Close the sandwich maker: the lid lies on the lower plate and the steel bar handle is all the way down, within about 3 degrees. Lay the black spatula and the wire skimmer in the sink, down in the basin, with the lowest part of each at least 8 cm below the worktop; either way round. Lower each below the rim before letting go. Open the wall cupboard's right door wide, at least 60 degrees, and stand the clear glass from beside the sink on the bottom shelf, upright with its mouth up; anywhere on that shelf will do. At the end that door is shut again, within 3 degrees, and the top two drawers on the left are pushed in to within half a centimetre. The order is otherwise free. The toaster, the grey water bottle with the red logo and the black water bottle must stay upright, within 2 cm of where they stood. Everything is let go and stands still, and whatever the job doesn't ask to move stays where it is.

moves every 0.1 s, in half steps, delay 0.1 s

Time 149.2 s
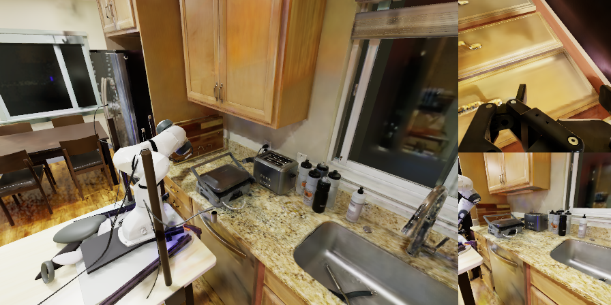C526 R354731605527571565440460569082e421609526

done
